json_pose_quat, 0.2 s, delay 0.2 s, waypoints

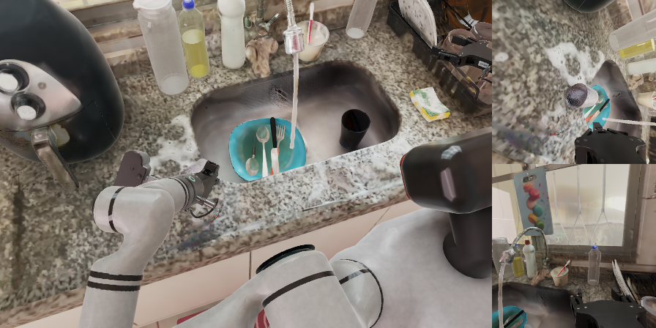R 423 -330 338, 93 24 -28, 25 -97 -1, 64. L 315 261 225, 46 -39 -79, 54 -58 61, 0. Camera -38 304 869, 49 -16 -86, -31 -95 0
{"right": {"position": [0.423, -0.330, 0.338], "rotation": [0.079, -0.794, -0.097, -0.594], "gripper": 0.064}, "left": {"position": [0.315, 0.261, 0.225], "rotation": [0.285, 0.877, 0.357, 0.148], "gripper": 0.000}}

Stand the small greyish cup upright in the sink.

{"left": {"position": [0.317, 0.276, 0.230], "rotation": [0.314, 0.803, 0.500, 0.083], "gripper": 0.010}}
